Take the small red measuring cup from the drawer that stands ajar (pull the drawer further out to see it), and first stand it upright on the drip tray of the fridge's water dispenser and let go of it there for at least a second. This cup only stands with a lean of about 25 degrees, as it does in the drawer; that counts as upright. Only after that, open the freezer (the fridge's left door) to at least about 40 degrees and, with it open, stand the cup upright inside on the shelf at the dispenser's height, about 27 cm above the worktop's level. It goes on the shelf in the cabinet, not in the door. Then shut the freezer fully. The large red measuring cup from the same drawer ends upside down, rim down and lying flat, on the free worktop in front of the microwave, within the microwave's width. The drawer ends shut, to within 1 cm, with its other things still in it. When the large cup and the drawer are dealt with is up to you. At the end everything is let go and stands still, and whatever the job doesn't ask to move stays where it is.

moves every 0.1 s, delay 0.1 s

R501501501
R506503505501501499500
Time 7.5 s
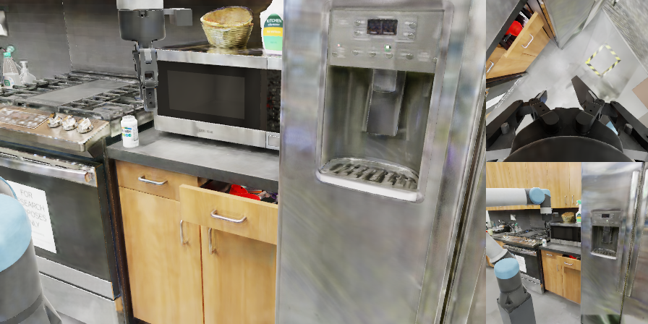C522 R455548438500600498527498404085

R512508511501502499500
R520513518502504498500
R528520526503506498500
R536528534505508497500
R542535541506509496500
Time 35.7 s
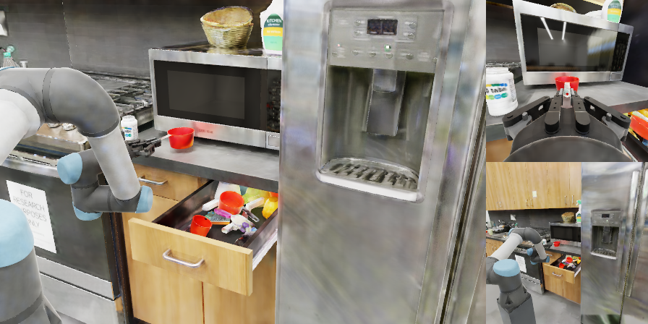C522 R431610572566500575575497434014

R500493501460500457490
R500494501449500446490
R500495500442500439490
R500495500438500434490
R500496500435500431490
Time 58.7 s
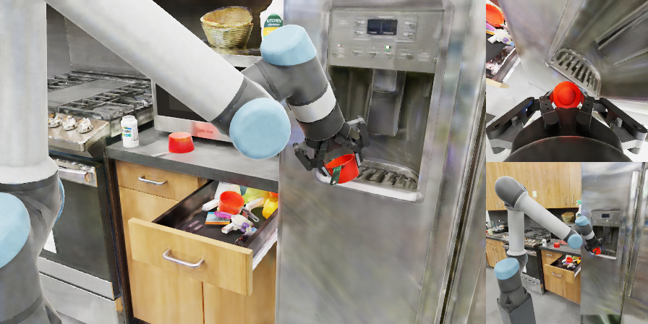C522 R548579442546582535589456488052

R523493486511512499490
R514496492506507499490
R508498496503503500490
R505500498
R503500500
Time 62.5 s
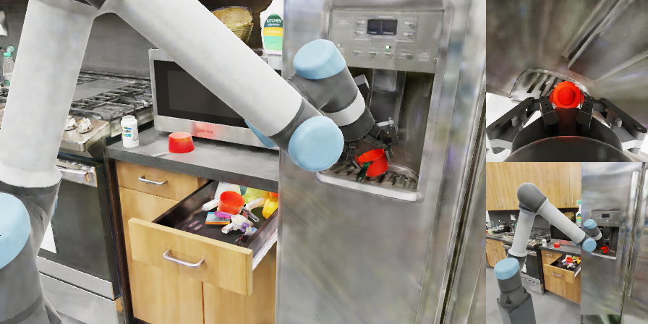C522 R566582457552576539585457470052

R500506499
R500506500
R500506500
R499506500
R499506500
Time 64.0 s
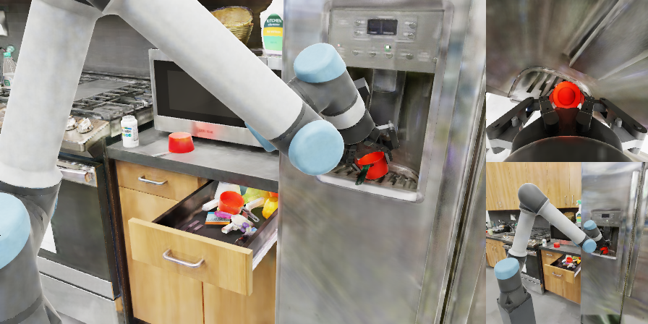C522 R566583456551577538586457470052

R500498500500500499517
R500498500500500499517
R496493497500500500517
R491488494
R483478489
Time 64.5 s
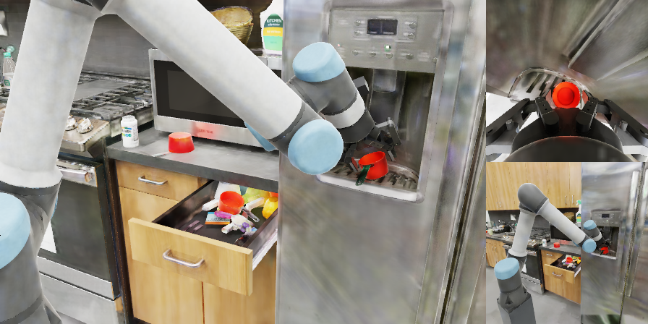C522 R566582456552576539585457470069

R477469484
R468462474500500500490
R462458467500500500490
R457456459500500500479
R454456455500500500479
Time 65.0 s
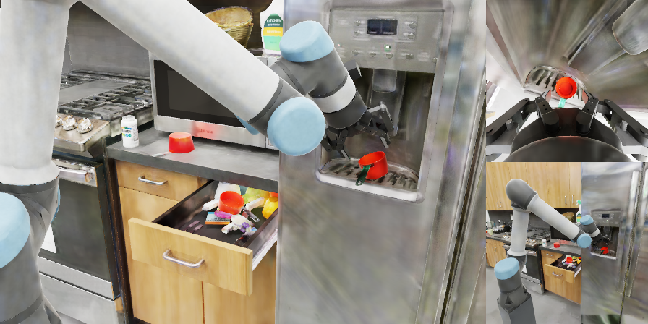C522 R559572450552576538585456470065

R464467464500500501486
R474478475500500501489
R485489486
R492496493
R496499497
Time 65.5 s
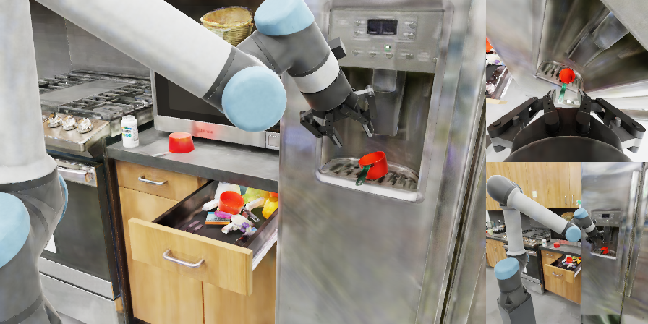C522 R550563440552576538585456470048

R498501499
hold
hold
hold
hold
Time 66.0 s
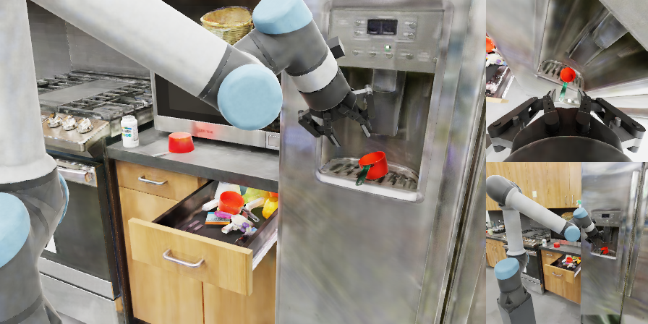C522 R549563440552576538585457470048

hold
R502500499501501500500
R506499497501504500500
R511497494503509499500
R518495490504515498500
R525491485506521497500
R531488481509527496500
R536485477512532495500
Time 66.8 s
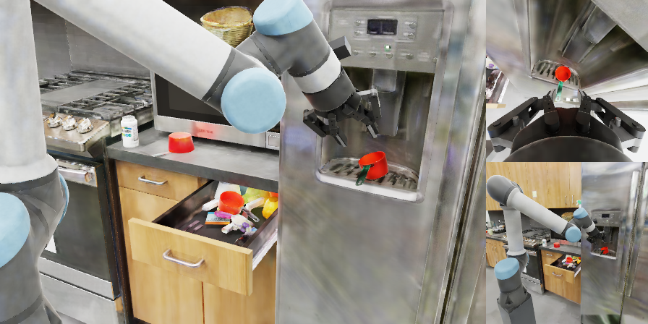C522 R553562438556575535581458460048

R539481474515536494500
R541478472517538492500
R541476470520540490500
R540474469522541489500
R538472469524540487500
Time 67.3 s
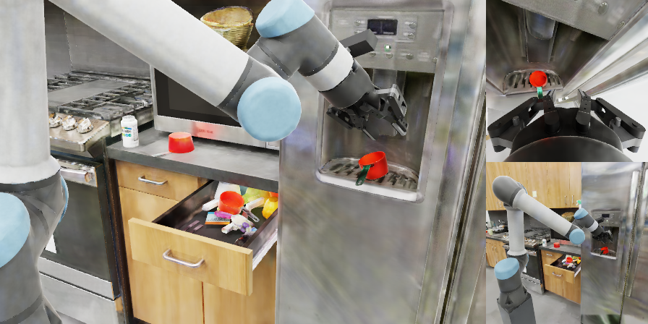C522 R564557430571567522558463427048

R535471470526539486500
R531471471526536485500
R527473473526533485500
R522475475525530485500
R518478478522525486500
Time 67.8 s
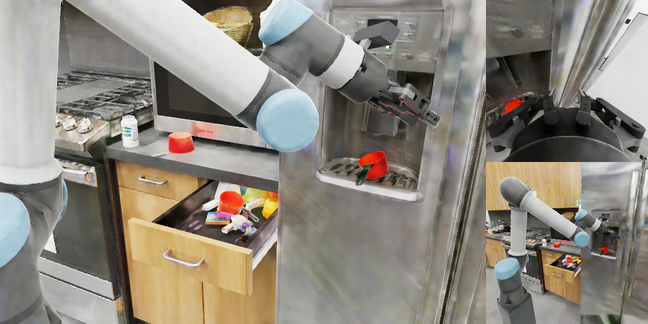C522 R574549421585553507520480404048

R514481482518520488500
R510486487513514491500
R506490492509509494500
R504494496505505497500
R502496499503503498500
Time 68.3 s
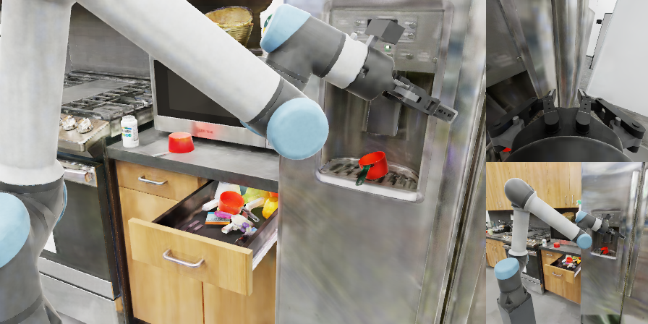C522 R578544416590543498499497400048

R502497500
R501498501
R501498501
hold
hold
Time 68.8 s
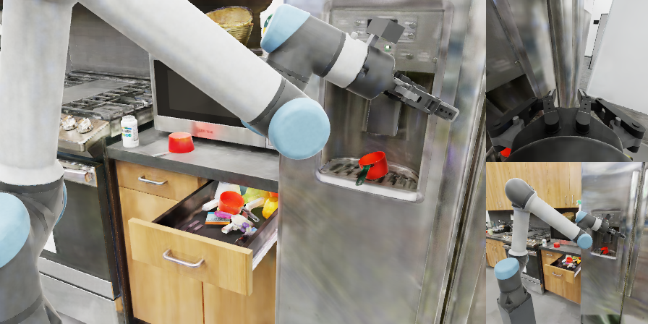C522 R579544416591542497497499400048

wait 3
R505503499500500500495
R511505499500500500495
R516507499500500500495
R520509499
R522509498
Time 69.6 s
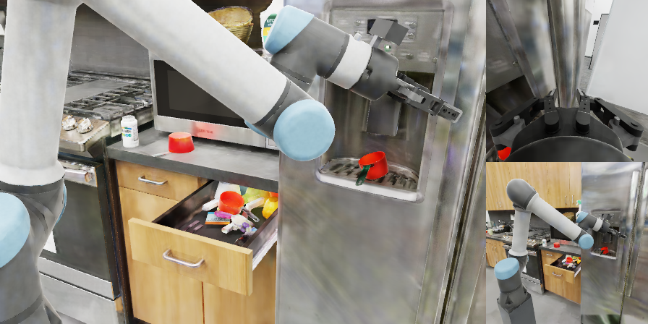C522 R581544417591542497497499400044

R523510498
R518508498
R516507498
R515507498
R511505497500500500488
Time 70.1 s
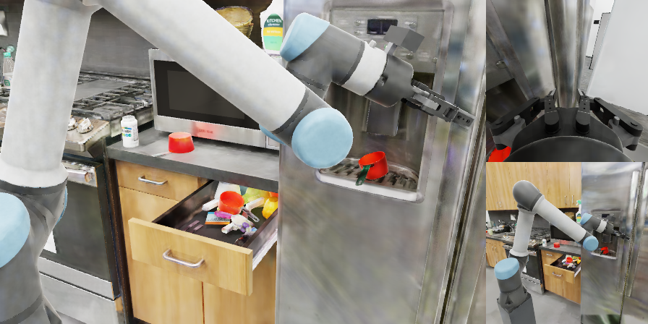C522 R587547417591542497497499400043

R507504497500500500488
R503502497500500500488
R500501496
R499500496500501500500
R498500495
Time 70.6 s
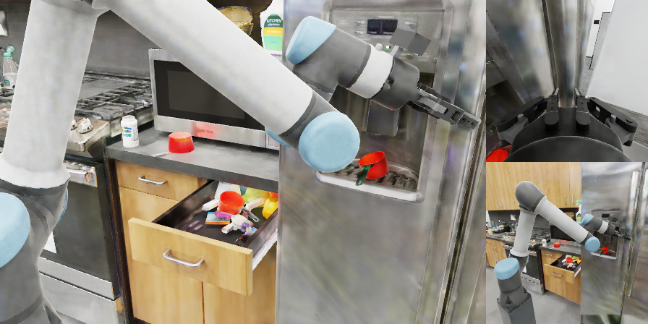C522 R589548416591542497497499400031

R496501495500502500500
R495500495
R494500494500503500500
R493500493500503500500
R492499491500503500500
R492499490500504500500
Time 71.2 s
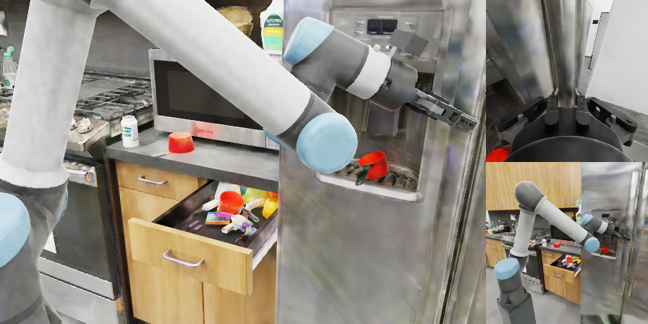C522 R588548416591542496496499400031

R491499489500504500500
R490499487500505500500
R488499486500505500500
R486499485499506500500
R484499484499506500500
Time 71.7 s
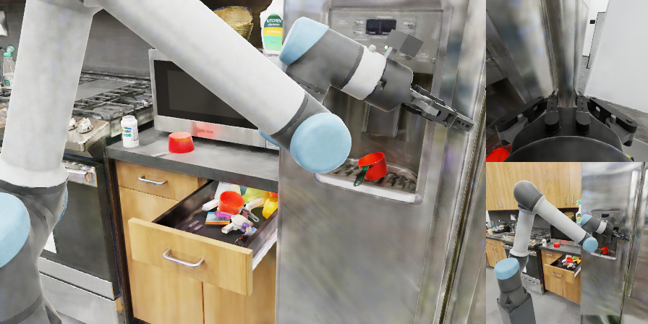C522 R585548414590542493493500400031

R483499483499507500500
R481499482500507500500
R480499482500508500500
R478499481500508500500
R478499481500509500500
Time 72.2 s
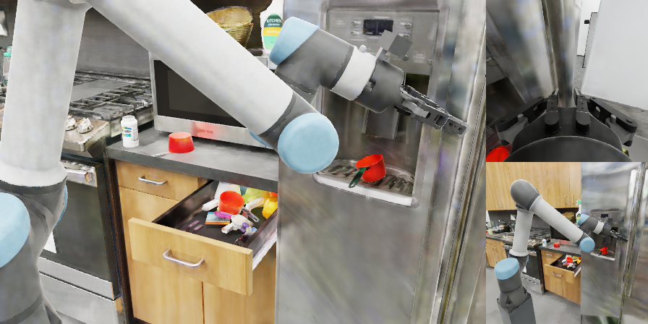C522 R581548410590542488487499401031

R477499481500509500500
R477499482500509500500
R482499485500507500500
R482498486500506500500
R481498487500506500500
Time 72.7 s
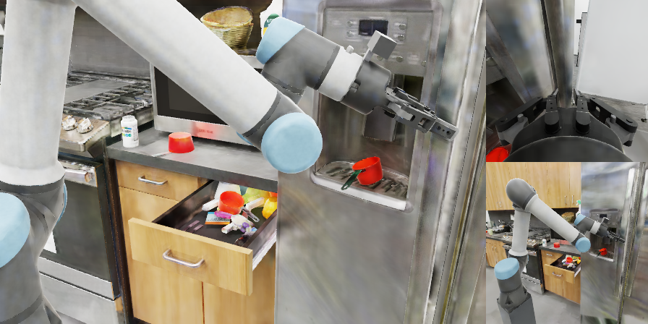C522 R575548405588542480479499402031

R480498486500507500500
R478499486500507500500
R477499486500508500500
R478499487500507500500
R477499488500507500500
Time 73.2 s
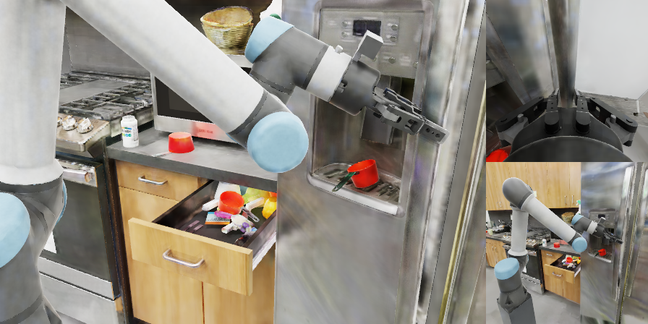C522 R570548401587542474472499404031

R477500489500506500500
R477500490500506500500
R476500490500506500500
R476500491500506500500
R477500491501506500500
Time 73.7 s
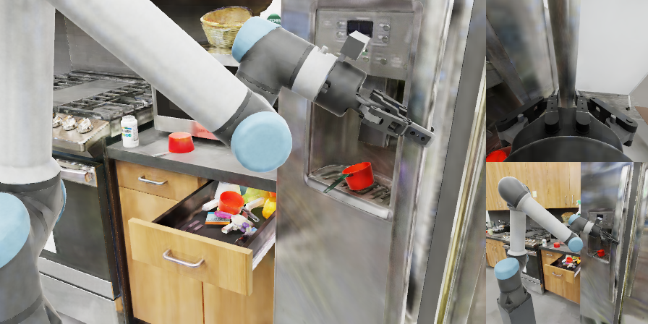C522 R563548397585542468465499406031

R476500492501506500500
R476500492501505500500
R475500493500505500500
R475500492500505500500
R474500492500505500500
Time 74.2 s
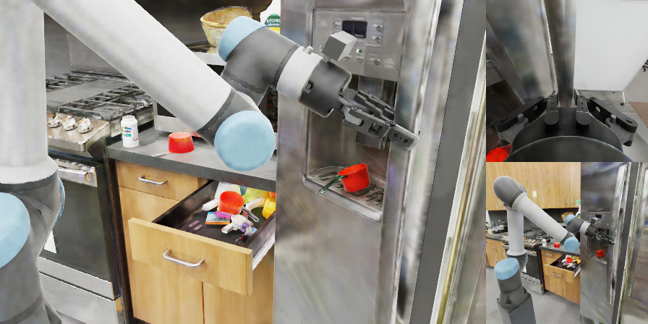C522 R557548394583542463460499409031

R474499492500505500500
R475499492500505500500
R474500493500504500512
R474500493500504500512
R474500493500503500512
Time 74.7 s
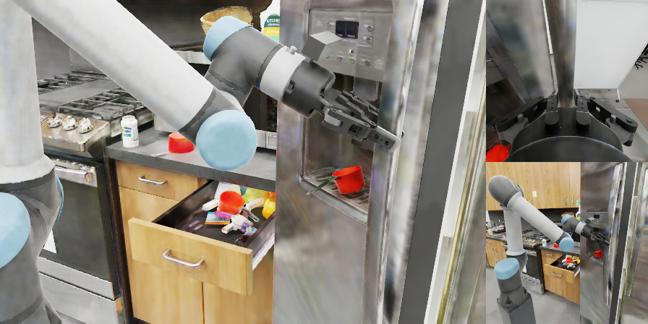C522 R550548392581542459455499411031

R474500493500503500512
R474500493500503500500
R474500494500503500500
R474500494500503500500
R479500495
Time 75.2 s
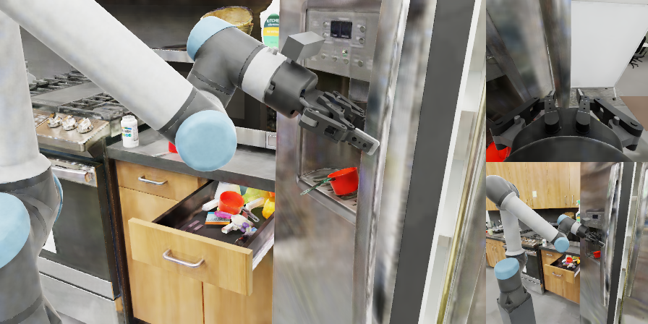C522 R543548390580542457453499412043

R478500496500503500500
R478500496
R476500496
R475500497500503500500
R474500497
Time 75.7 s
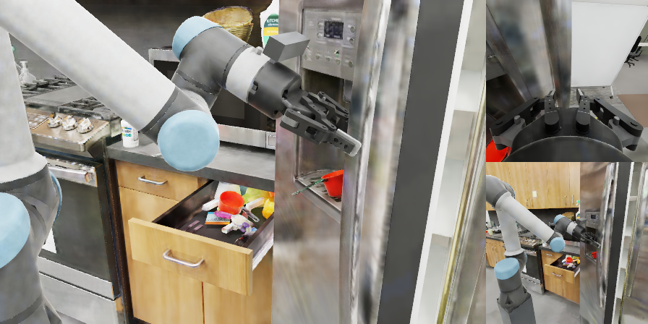C522 R536548388579542455450499413043

R473500497
R474500497500503500500
R473500498
R473500498
R473501499500503500500
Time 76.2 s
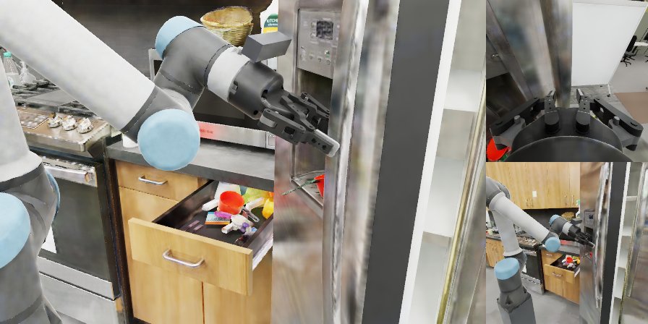C522 R529547387578541453448499414043

R473501499
R473501500
R473501500500503500500
R474501500
R474501500
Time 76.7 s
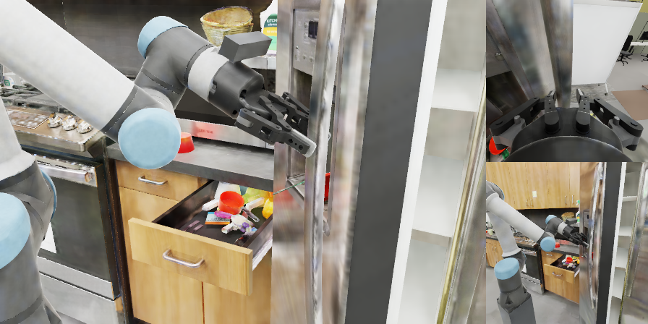C522 R522547387577541451446499416043

R474501501500503501500
R474501501
R473501502
R473501502500503500500
R473501502
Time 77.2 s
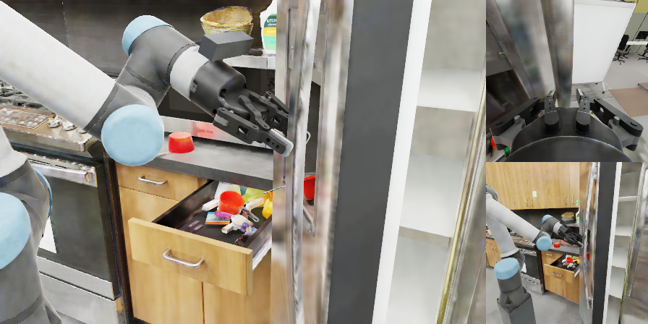C522 R514547387575542449444499417043

R474501502
R475501503500502500500
R476501503
R479501503500502500500
R481501502
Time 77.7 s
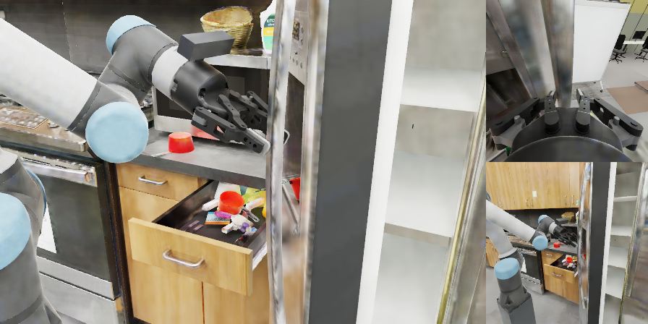C522 R507547388574541448443499418043

R484501502
R487501501
R484494508500501500505
R480488515500501501505
R468477525500501501505
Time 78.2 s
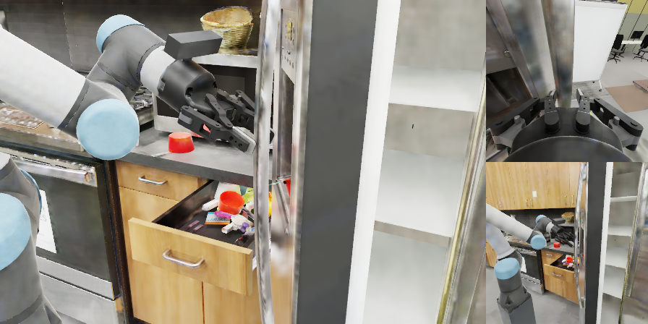C522 R502547389574541447442500419043

R458467534500501500505
R464471528
R473478520
R483486511
R491493505
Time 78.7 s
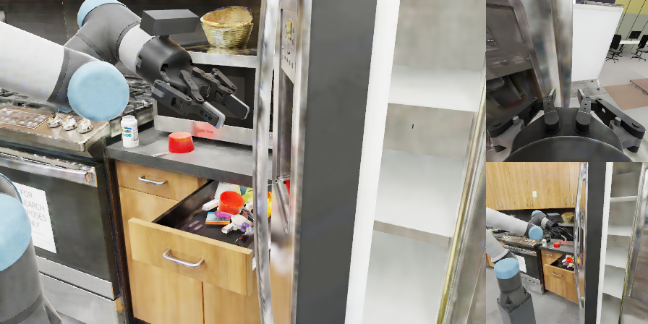C522 R493540397573542446441499419048

R495496502
R498498500
hold
hold
R501501499
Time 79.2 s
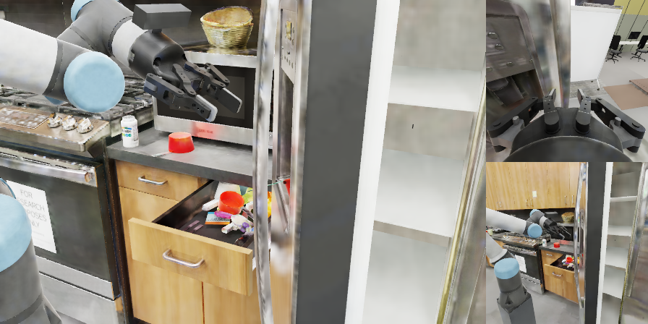C522 R491538398573541446441499419048

R502502499
R501502499
R501502500
R500502500
hold
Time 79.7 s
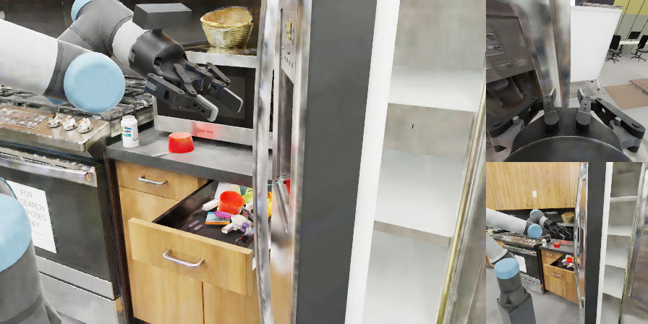C522 R491538398573541446441500419048

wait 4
R501502501
R503505505499498500500
R505511509498495500500
R508517515497492500500
R509523519496489499500
